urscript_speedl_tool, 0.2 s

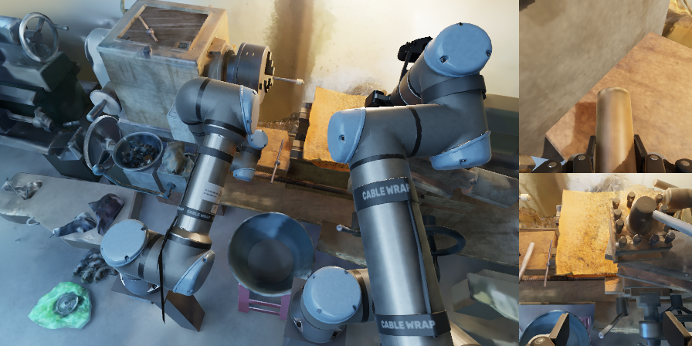R 312 539 526, 13 88 45, 97 -2 -24, 88. L -117 1157 924, -37 79 49, 87 11 49, 37. Camera 960, 0 83 56, 100 0 0

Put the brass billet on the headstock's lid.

speedl(in_tool([0.000, 0.000, 0.000, 0.00, 0.00, 0.00]), a=5) # right
rq_move(0) # right
speedl(in_tool([0.002, 0.000, -0.043, 0.00, 0.00, 0.00]), a=5) # left
rq_move(255) # left
